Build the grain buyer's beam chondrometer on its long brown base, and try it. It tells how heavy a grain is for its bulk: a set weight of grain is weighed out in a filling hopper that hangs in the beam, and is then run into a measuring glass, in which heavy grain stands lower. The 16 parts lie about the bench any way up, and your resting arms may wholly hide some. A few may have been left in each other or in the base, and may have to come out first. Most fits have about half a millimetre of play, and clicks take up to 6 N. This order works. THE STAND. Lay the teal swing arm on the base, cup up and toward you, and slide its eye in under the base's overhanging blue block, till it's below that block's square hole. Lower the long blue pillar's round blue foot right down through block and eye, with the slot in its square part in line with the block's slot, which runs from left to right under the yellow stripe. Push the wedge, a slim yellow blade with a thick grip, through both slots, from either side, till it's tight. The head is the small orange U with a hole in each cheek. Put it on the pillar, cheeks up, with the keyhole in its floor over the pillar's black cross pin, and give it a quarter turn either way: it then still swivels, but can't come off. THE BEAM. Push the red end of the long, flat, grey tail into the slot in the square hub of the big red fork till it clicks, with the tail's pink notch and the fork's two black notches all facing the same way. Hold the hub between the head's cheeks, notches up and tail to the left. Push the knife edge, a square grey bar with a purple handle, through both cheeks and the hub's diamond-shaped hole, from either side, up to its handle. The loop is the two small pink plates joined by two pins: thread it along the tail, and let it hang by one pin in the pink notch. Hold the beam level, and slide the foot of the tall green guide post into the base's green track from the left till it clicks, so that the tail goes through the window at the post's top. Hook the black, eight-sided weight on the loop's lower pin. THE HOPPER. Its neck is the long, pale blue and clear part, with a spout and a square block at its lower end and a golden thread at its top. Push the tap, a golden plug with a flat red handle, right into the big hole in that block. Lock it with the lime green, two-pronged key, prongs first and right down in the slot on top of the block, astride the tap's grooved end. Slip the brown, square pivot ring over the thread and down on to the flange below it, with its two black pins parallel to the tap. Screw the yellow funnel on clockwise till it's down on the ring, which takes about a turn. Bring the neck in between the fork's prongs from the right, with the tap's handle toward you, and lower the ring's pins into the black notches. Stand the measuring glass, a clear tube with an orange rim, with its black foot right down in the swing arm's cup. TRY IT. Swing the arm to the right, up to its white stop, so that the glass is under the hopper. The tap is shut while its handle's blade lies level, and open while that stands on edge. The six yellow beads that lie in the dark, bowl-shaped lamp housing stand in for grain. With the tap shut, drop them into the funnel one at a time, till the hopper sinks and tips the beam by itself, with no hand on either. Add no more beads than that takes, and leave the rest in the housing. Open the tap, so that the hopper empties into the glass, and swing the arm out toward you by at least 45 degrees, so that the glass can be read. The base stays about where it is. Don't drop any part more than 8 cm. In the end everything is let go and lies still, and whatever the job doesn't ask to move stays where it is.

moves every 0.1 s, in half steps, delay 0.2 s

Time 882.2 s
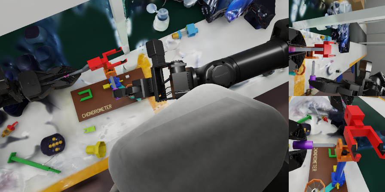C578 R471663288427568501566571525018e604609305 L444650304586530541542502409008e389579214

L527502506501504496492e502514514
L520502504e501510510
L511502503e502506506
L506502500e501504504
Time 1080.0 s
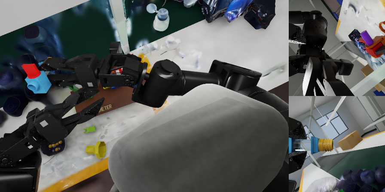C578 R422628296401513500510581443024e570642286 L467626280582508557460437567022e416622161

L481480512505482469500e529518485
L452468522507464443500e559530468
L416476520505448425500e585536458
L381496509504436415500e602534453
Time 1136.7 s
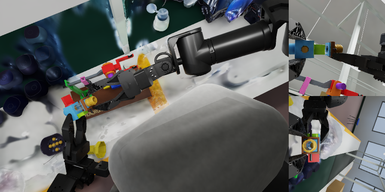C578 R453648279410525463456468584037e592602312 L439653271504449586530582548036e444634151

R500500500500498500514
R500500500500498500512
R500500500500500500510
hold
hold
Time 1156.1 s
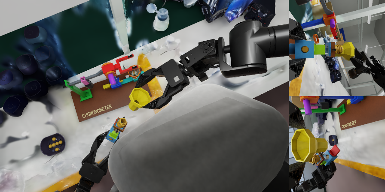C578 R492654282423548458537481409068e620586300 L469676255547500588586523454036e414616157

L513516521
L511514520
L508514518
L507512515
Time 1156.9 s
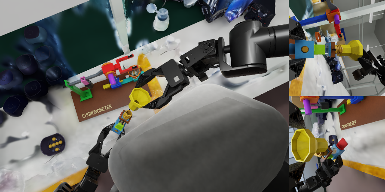C578 R492654282423548458537481409068e620586300 L473682262547500588586523454036e419624159

L505508509
L505508509
L505506509
L504504507
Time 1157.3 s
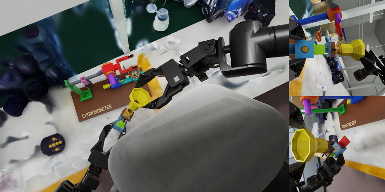C578 R492654282423548458537481409068e620586300 L474683264547500588586523454036e420626159

L504506507
L504506507
L504506507
L504506505
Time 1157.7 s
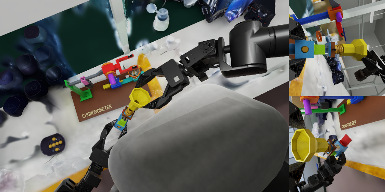C578 R492654282423548458537481409068e620586300 L475684266547500588586523454036e421628160

L506506504
L506504506
L506504506
L504504507
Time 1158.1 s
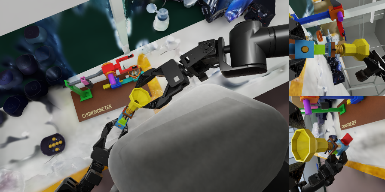C578 R492654282423548458537481409068e620586300 L476685267547500588586523454036e422629161

L504506505
L504506505
L503502501
hold
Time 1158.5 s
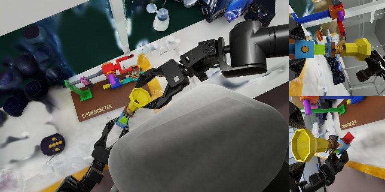C578 R492654282423548458537481409068e620586300 L476686268547500588586523454036e423630161

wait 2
R499506498
R497512499
R497514499
R497512499
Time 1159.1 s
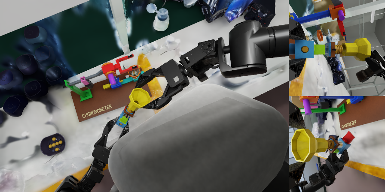C578 R491654282423548458537481409068e620586300 L476686268547500588586523454036e423630161

R497508499
R497508499
R495510497
R494510496
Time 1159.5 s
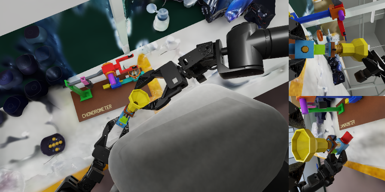C578 R491656281423548458537481409068e619587301 L476686268547500588586523454036e423630161

R497508497
hold
hold
hold
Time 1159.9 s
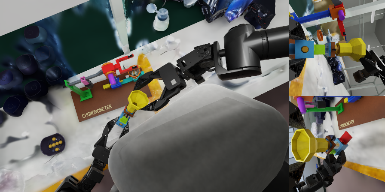C578 R490658281423548458537481409068e618588301 L476686268547500588586523454036e423630161

hold
R500500500501498502514
R500500500500498500508
R500500500500500500506
hold
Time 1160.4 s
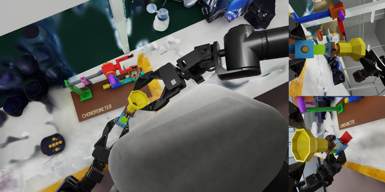C578 R490658281423548458538481409071e618588301 L476686268547500588586523454036e423630161

hold
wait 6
R500504500504498486500
R499510498510494472500
R493500498514492470500
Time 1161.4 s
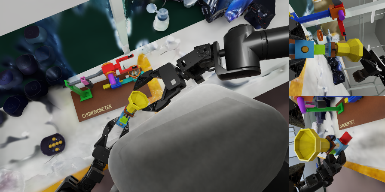C578 R490659281424550458537481409075e616587302 L476686268547500588586523454036e423630161

R493500498516492470500
R493500498516492470500
R491500499514492470500
R492504502514492470500
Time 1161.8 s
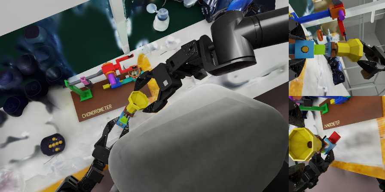C578 R491661280440569460536479409075e606580309 L476686268547500588586523454036e423630161

R492504502516492470500
R492500502510496484500
R492496502
hold
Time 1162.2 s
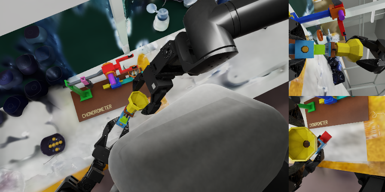C578 R490662279458583464537480409075e590572315 L476686268547500588586523454036e423630161

hold
R501500502501500497460
R501500502499500498460
R500500500500500500460
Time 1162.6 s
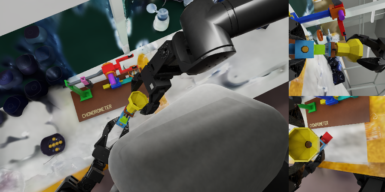C578 R490662280458584465537480409072e588571315 L476686268547500588586523454036e423630161

R500500500500500500460
R500500500500500500460
hold
hold
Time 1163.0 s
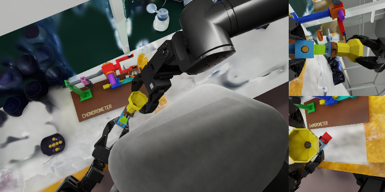C578 R490662280459584465537480409068e588571315 L476686268547500588586523454036e423630161

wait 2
R500500500494512496490
R500500500486526490490
R498500501485532486490
R498502501485532486490
R500502500486530488490
R500502500484532488490
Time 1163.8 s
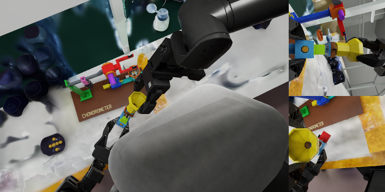C578 R490662280459584465517470406068e587571315 L477686268547500588586523454036e423630161

R500502500483532487490
R500502500483532487490
R500502500485532486490
R502502499485532486490
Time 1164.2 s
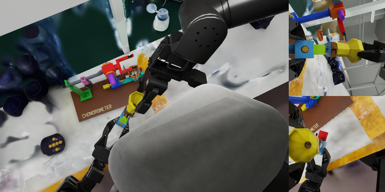C578 R490662280458584465495460409068e587572316 L476686268547500588586523454036e423630161

R502502499486530488490
R502502499484532488490
R501502497483532487490
R501502497483532487490
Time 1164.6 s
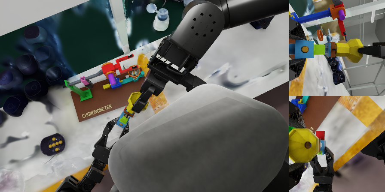C578 R490662280458584466467451419068e588572315 L476687268547500588586523454036e423630161

R501502497485532486490
R501502497485532486490
R501502497484530488490e516516497
R503502497484530488490e518518496
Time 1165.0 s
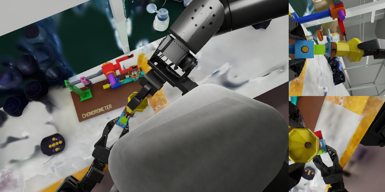C578 R489662280458584466444447436068e590573315 L476687268547500588586523454036e423630161

R503502497483532487490
R503500497485530486490
R503502497486530488490
R503502495484532488490
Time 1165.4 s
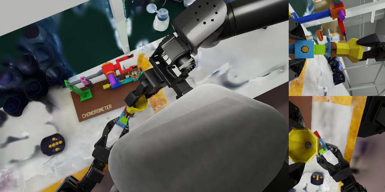C578 R489662280458584466427447458068e593575314 L476686268547500588586523454036e423630161

R503502495483532487490
R503500495483530487490
R503500495483530487490
R503500495485530486490
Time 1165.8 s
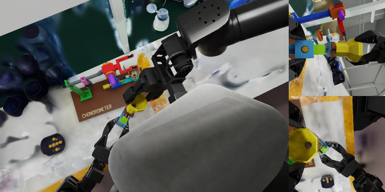C578 R489662280458584466415451483068e595576314 L476686268547500588586522454036e423630161

R503500495486530488490
R503500495484530488490
R501500496483530487490
R501500496483530487490
